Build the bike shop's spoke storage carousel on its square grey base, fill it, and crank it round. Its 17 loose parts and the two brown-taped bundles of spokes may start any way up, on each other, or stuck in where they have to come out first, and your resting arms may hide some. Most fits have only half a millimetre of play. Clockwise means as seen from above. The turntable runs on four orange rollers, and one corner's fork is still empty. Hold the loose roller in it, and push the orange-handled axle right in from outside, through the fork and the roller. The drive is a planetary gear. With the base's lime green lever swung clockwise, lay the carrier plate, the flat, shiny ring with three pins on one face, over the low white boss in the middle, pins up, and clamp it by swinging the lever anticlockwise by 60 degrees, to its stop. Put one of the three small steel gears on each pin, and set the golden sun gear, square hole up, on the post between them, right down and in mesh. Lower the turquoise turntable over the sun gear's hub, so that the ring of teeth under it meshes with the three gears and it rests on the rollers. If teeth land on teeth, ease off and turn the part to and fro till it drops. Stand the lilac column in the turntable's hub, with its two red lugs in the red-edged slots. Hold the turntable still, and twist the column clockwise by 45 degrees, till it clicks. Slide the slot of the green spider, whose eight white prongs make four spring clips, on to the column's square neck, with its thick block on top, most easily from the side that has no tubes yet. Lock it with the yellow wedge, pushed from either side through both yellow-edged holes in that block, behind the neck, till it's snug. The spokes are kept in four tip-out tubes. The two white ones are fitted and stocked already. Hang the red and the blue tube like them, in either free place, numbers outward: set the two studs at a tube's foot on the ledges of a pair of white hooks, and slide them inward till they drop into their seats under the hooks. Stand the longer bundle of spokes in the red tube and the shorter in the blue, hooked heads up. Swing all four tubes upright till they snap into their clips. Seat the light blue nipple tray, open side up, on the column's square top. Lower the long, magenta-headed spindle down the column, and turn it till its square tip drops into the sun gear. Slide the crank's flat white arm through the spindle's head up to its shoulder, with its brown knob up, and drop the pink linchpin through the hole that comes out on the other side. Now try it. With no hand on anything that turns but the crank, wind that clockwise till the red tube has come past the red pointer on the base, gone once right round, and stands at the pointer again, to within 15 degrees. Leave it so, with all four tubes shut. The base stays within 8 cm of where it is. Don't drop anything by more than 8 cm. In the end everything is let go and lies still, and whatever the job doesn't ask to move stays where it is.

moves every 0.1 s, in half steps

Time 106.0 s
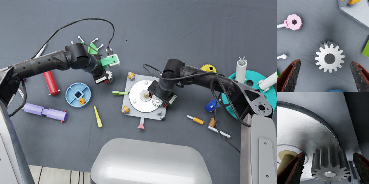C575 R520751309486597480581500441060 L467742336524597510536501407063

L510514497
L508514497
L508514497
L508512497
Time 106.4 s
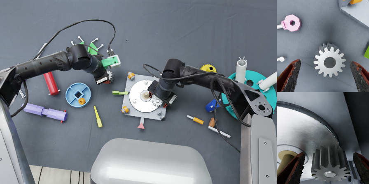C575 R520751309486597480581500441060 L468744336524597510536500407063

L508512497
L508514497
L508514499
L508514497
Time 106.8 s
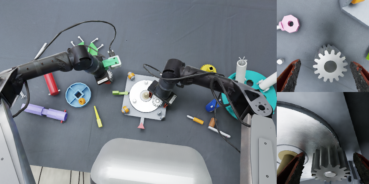C575 R520751309486597480581500441060 L468746336524597510536500407063

L508512497
L508512497
L506508497
L506504497
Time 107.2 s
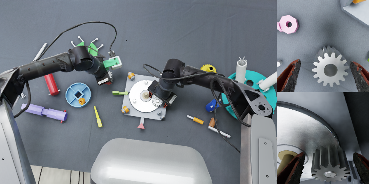C575 R520751309486597480581500441060 L469747336524597510536500407063

L506502497
L506502497
L506502497
L504502498
hold
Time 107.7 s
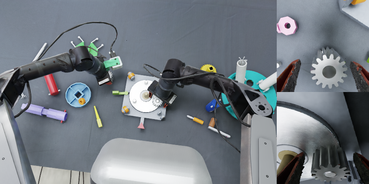C575 R520751309486597480581500441060 L469748336525596509535500406063

hold
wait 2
L500500500500500500464
L500500500500500500464
L500500500500500500477
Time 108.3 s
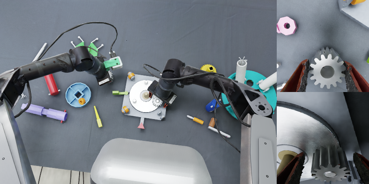C575 R520751309486597480581500441060 L469748336525596509535500406042

L500500500500500500487
L500500500500500500487
L500500500500500500487
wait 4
R505456507505496505500 L500478500
R510414513511490511500 L500456500
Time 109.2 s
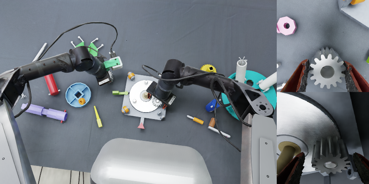C575 R519749307484596478582501442061 L469748336525596509535500406042

R517424522515492510500 L507458493500502500490
R533460524512498503500 L515464492
R534490514506500501500 L516476484500504500490
R525494507506498501500 L518482480
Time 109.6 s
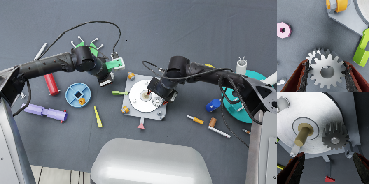C575 R518738309479596484585510448061 L472743333525597508533499406042

R523496509 L513482490
R529498509506500501500 L515486488502504500490
R533500508508500501500 L518488486
R537502506508498501500 L526490479502506500490
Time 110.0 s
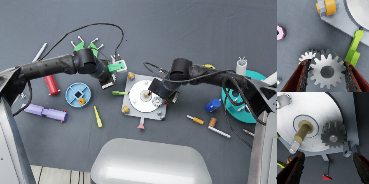C575 R519737308476596487586515451061 L474741330524597508532500405042

R537502504508498501500 L527490477502508500490
R537502504508498501500 L527492477500506500490
R539504503508498501500 L525494475500506500490
R539504503508498503500 L525494477502506500490
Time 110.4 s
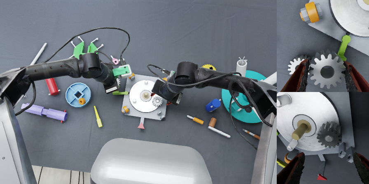C575 R521736307473596492588520456061 L479741325525597507529500404042

R536504502506500501500 L523494477
R536506502506500501500 L523494477500506500490
R536506502508498501500 L523494477500506500490
R538506499508498501500 L525492477
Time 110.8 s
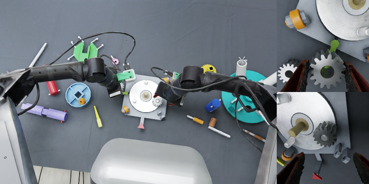C575 R524736306471595495588525460061 L482741321525597507527500404042

R538506499508498501500 L527492475500506500490
R538506499508498501500 L527494475500508500490
R538508499508498499500 L527494475502506500490
R538508499508498499500 L525494475502506500490
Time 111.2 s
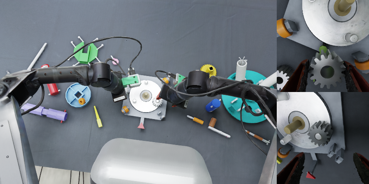C575 R526736305469595499589529466061 L487741317524597506524500403042

R536506502508498501500 L523494477500506500490
R536506500508498501500 L523496477
R538506499510498499500 L525496477500506500490
R538506499510498499500 L527496475500508498490
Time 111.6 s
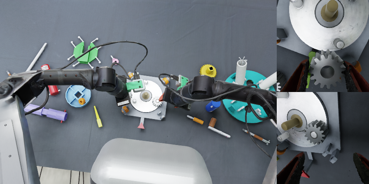C575 R529736303466594503590533471061 L490741313525597505521500402042

R538506499508498501500 L527498477502506498490
R538506499508498501500 L525498477502504500490
R540506499508498499500 L525498475500506500490
R534506500506500497500 L520496481
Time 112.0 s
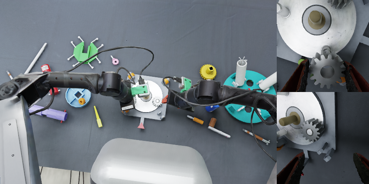C575 R532736302464593506590536477061 L495741309525597504518500402042

R538506497510496499500 L513498490
R544506495514492500500 L508500497
R551508492516492500500 L506500499
R548508496512496501500 L504500500
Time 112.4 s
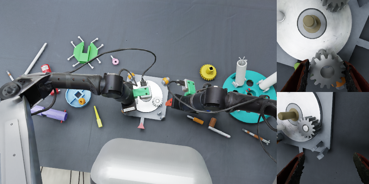C575 R535736300461591512591540488061 L496742308525597504517500402042

R548508494512496501500
R549506492516494498500
R553508489516492498500 L502496502
R545508492512496499500 L502496502
